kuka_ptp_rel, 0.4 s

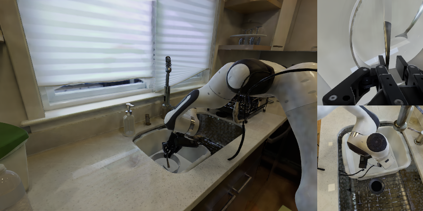R joints -19 40 14 -108 22 154 -17, 658 -32 -135, 17 29 -94, 18 93 32, 25. Camera 37 447 473, 79 -51 -34, -54 -84 2

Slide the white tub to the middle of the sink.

PTP_REL {A1 1.32, A2 -6.79, A3 -3.95, A4 1.44, A5 -8.42, A6 -10.33, A7 -0.32}
GRIP(29.9)
